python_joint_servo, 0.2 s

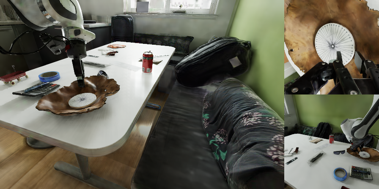R joints 20 31 -10 -116 -22 125 58, 498 9 65, -27 -46 -85, 44 72 -53, 29. Camera 267 -510 327, 66 55 -51, 65 -76 4
arm.servo_j([0.355, 0.540, -0.170, -2.032, -0.389, 2.181, 1.016])
arm.gripper.move(0.029)

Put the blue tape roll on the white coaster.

arm.servo_j([0.378, 0.469, -0.136, -2.027, -0.358, 2.096, 0.985])
